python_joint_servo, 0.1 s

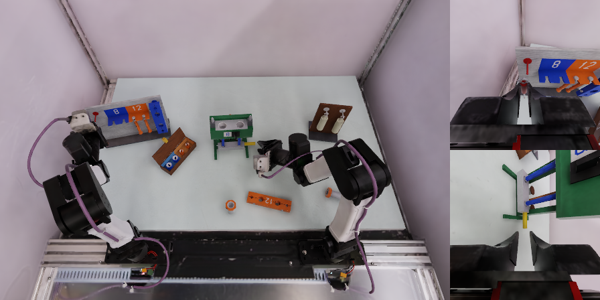R joints 20 105 31 47 -36 -79, 368 -96 57, 47 80 -37, 57 4 82, 26. L joints 31 89 31 48 15 3, 386 483 149, 95 25 -16, 26 -97 1, 13. Camera -179 16 960, 51 2 -86, 1 -100 -1
right.servo_j([0.351, 1.837, 0.545, 0.813, -0.628, -1.371])
right.gripper.move(0.026)
left.servo_j([0.534, 1.547, 0.534, 0.841, 0.267, 0.046])
left.gripper.move(0.013)

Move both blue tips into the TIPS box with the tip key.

left.servo_j([0.534, 1.559, 0.542, 0.865, 0.301, 0.053])
left.gripper.move(0.000)
